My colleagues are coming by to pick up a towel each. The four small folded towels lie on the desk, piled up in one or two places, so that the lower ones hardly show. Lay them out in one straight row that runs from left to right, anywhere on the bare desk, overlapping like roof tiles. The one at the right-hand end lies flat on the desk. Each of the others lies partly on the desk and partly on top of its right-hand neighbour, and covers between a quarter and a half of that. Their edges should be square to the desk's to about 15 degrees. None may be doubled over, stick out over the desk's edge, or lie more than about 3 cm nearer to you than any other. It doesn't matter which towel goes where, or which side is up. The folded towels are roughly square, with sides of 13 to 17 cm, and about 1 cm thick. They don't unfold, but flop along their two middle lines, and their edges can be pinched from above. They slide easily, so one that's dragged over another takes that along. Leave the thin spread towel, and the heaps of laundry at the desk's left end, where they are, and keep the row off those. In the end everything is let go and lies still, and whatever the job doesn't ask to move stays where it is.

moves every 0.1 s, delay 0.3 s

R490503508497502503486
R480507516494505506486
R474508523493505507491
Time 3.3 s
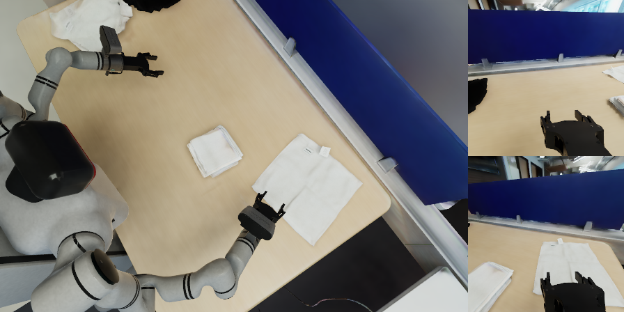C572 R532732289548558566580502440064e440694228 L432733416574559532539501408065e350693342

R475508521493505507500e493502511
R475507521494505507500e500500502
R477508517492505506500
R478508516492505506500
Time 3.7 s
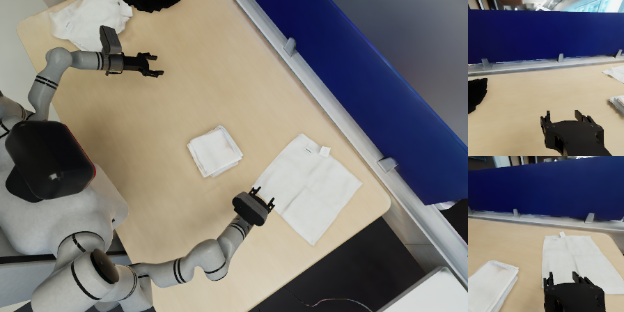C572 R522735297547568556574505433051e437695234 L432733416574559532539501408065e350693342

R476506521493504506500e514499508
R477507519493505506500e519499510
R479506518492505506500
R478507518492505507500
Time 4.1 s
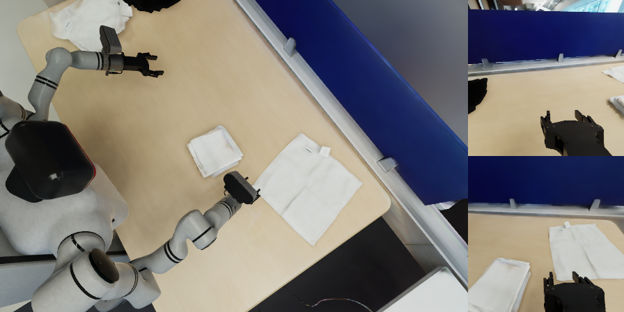C572 R512739305543578546567506426051e440695237 L432733416574559532539501408065e350693342

R476506522493504507500e540490512
R479506519492503506500
R481506517492504505500
R486503513496503503500e516492516
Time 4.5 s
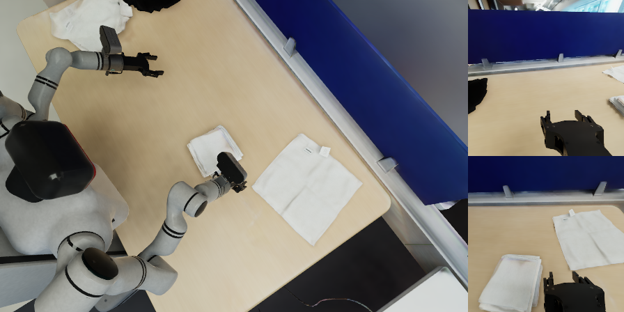C572 R501743313536587534559507420051e448694243 L432733416574559532539501408065e350693342

R487503512496501503500
R489505509495504504500
R485504514496503505500
R487505511496502505500e515489517
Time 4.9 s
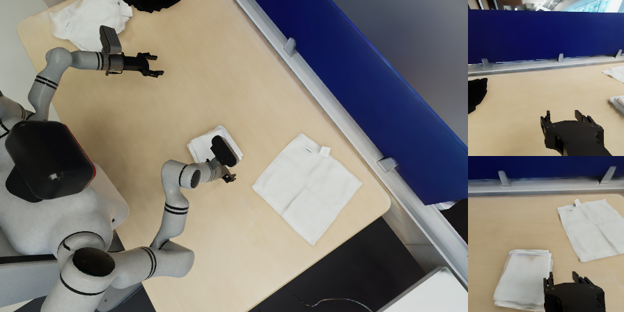C572 R496745318533591524555503416051e457690251 L432733416574559532539501408065e350693342

R490505508497503504500e519488512
R496503505497502502500
R497503504497501502500
R495503504498501502500
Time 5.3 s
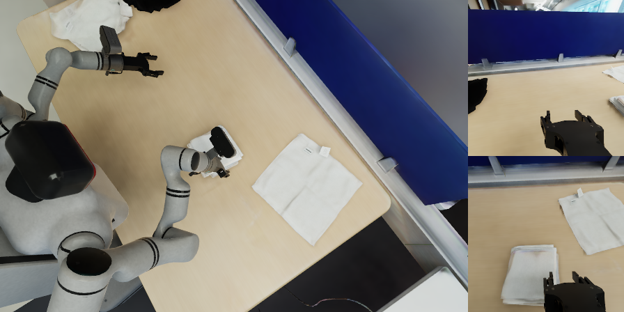C572 R490748322527595518550502414051e460687258 L432733416574559532539501408065e350693342

R494503504498502502500e513490507
R494503504498502502500e516488507
R499501504498501501500
R500501503
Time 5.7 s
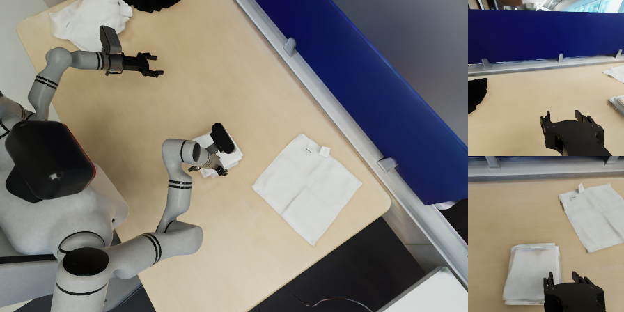C572 R487749324524596514548501412051e463684262 L432733416574559532539501408065e350693342

R499500503
R499500502e507495500
Re508495499
R503499500
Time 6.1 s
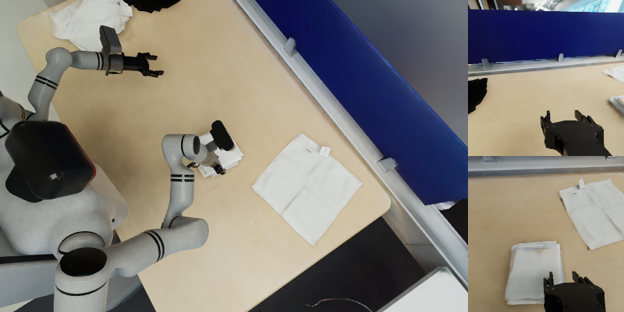C572 R487750324523596512547499412051e466681264 L432733416574559532539501408065e350693342

hold
hold
hold
hold
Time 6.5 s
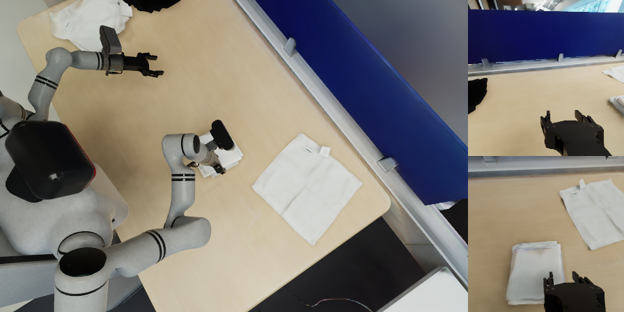C572 R487750325523596512547500412051e468681264 L432733416574559532539501408065e350693342

hold
hold
hold
hold
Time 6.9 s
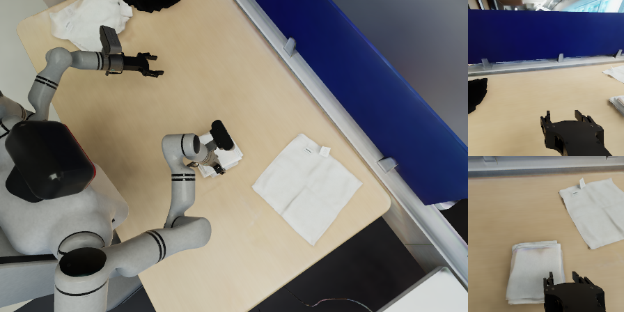C572 R487750325523597512547500412051e468680264 L432733416574559532539501408065e350693342

R500502501
R501505501
R501506502
R500507502500499501500e512492499
R499507502e514490499
R504504501
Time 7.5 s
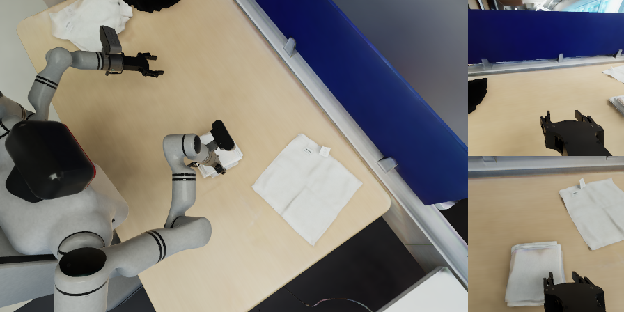C572 R488751325523596512547500412051e469680264 L432733416574559532539501408065e350693342

R502504501
R500504501
R499504500e506495500
R499505500e508494500
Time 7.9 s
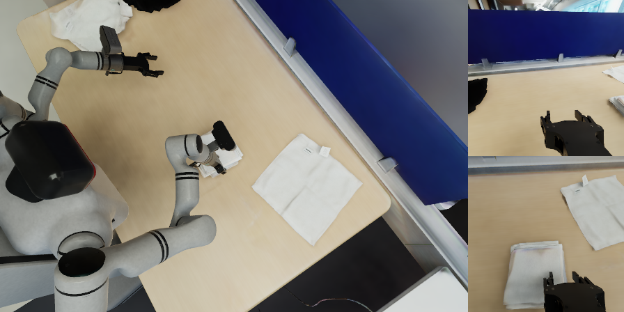C572 R488754326523597512547500412051e472678263 L432733416574559532539501408065e350693342

R502503500
R501503500
R500504500
R499505500
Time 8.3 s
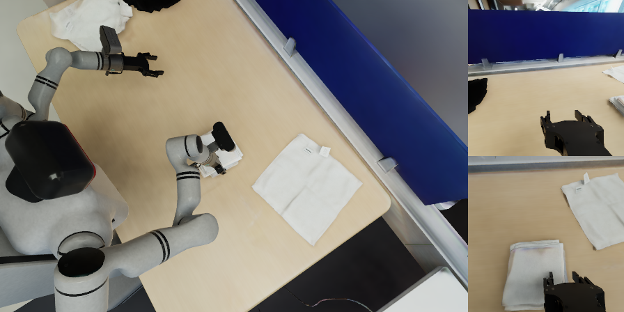C572 R488755326522597512548500412051e473677263 L432733416574559532539501408065e350693342

R498505500e505495501
R498505500e506494501
R500500500
R500500500
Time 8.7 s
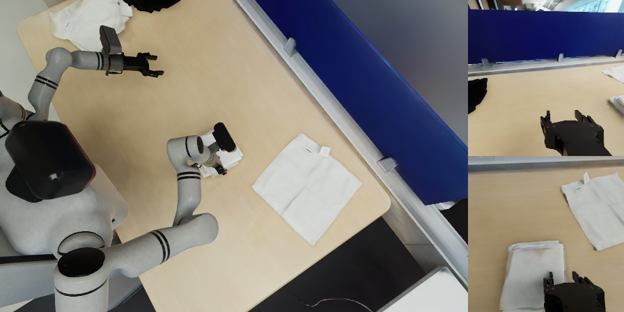C572 R488757326523597512547500412051e473676263 L432733416574559532539501408065e350693342

hold
hold
R499499500
R499498500
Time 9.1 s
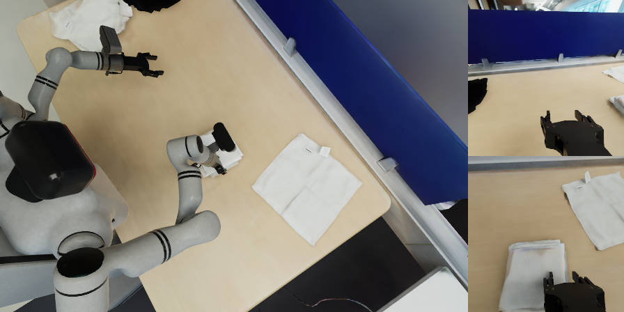C572 R488757326523597512548500412051e474675264 L432733416574559532539501408065e350693342

R500499500
R500499500
hold
hold
hold
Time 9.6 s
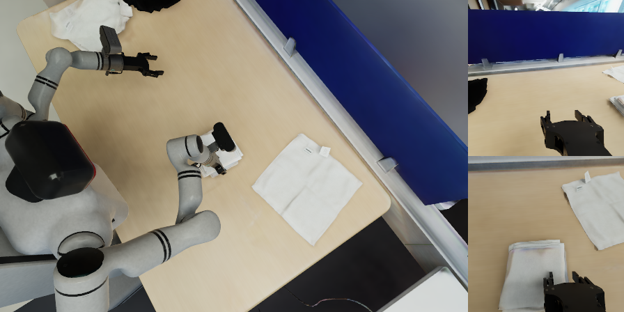C572 R488757326522597512548500412051e474675264 L432733416574559532539501408065e350693342

hold
R500501500500500500460
R500502500500500500460
R500503500500500500461
R499503500500500500480
R499503500500500500492
R499502500500500500492e505495500
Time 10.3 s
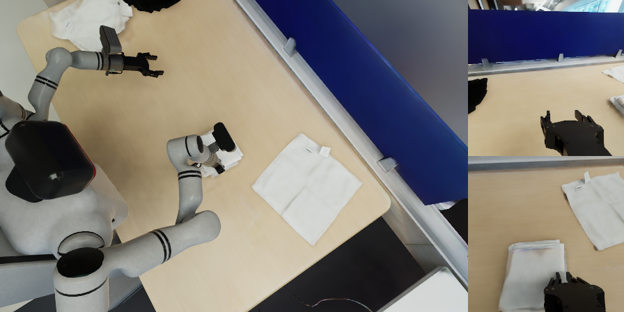C572 R488757326523597512547500412009e475675264 L432733416574559532539501408065e350693342

R499502500500499500492e506494500
hold
hold
hold
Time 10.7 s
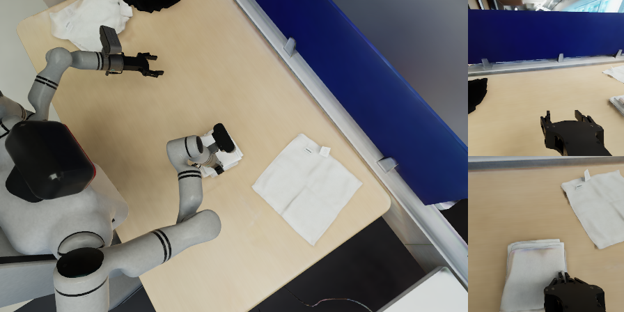C572 R488758326522597512548500412009e475674264 L432733416574559532539501408065e350693342

hold
hold
hold
hold
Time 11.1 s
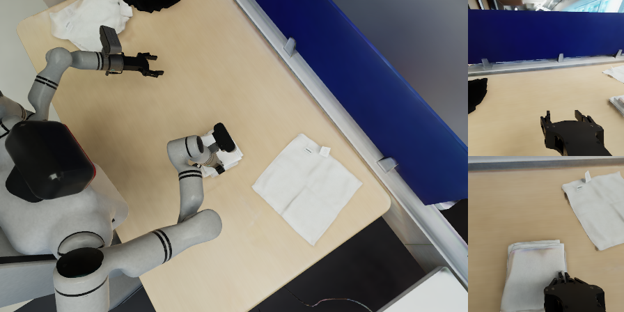C572 R488758326522597512548500412009e476674264 L432733416574559532539501408065e350693342

hold
hold
R497479505499500503492
R494458509497500505492
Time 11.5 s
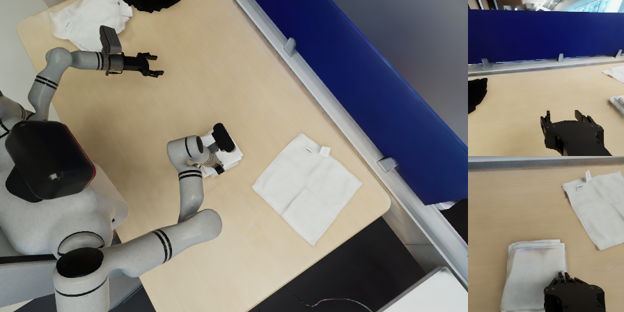C572 R488758326522597512548500412009e476672265 L432733416574559532539501408065e350693342

R495447513497500505492
R494448511496499506492
R496450508496499506492
R496450507497500506492
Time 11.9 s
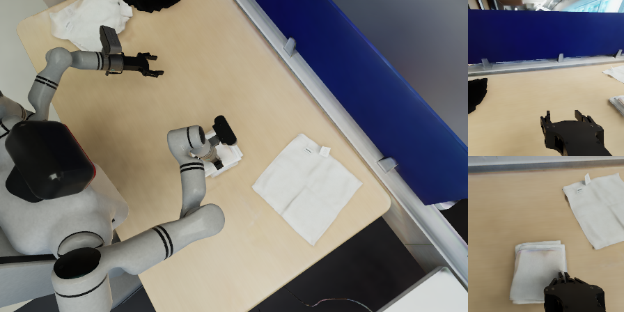C572 R486745329516598509548500412009e478666269 L432733416574559532539501408065e350693342

R501453496497499506492
R505456486496498505492
R512462473496499505492
R514464467497498505492
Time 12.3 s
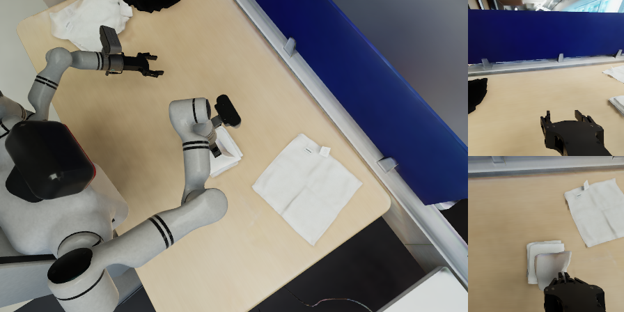C572 R484725331507600505549501413009e482655275 L432733416574559532539501408065e350693342

R512480477498500503492
R505494492
hold
hold
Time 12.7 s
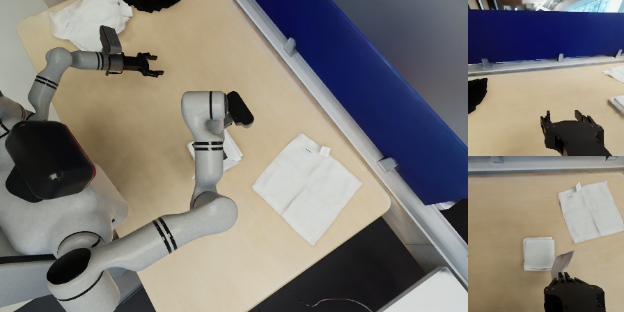C572 R488712321501600500550500413009e486648272 L432733416574559532539501408065e350693342

hold
hold
hold
hold
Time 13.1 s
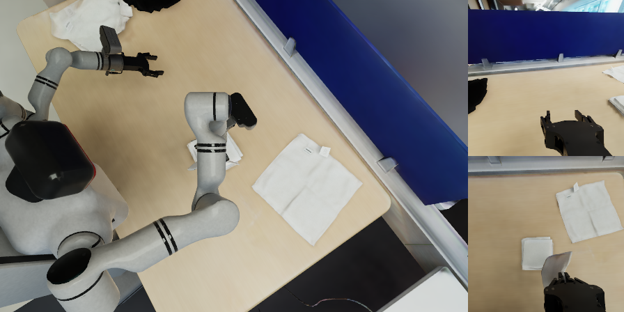C572 R488712320500600500550500413009e487647271 L432733416574559532539501408065e350693342

hold
hold
hold
hold
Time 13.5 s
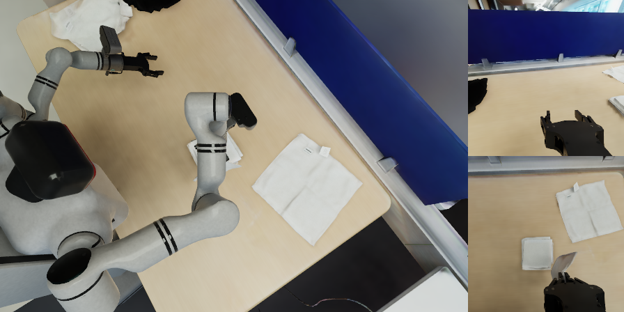C572 R488712320500600500550500413009e487648271 L432733416574559532539501408065e350693342

hold
hold
hold
hold
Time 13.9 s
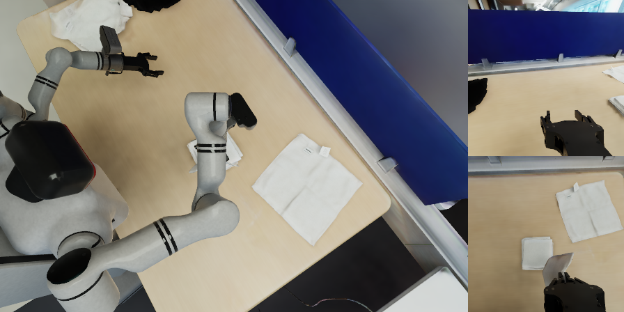C572 R488712320500600500550500413009e487648271 L432733416574559532539501408065e350693342

hold
hold
hold
hold
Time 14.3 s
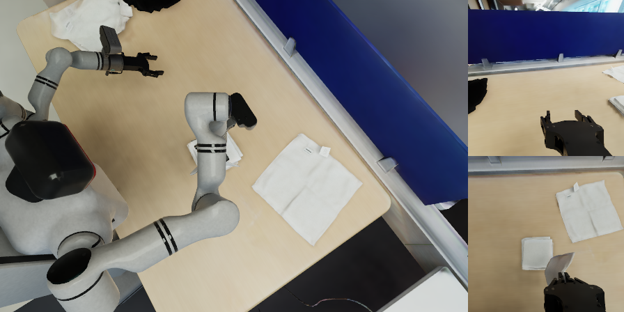C572 R488712320500600500550500413009e487648271 L432733416574559532539501408065e350693342

hold
hold
hold
hold
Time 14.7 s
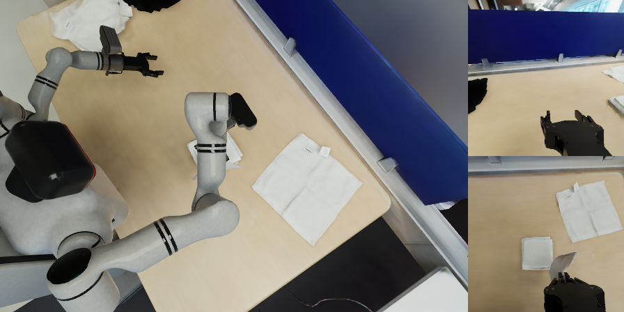C572 R488712320500600500550500413009e487648271 L432733416574559532539501408065e350693342

hold
hold
hold
hold
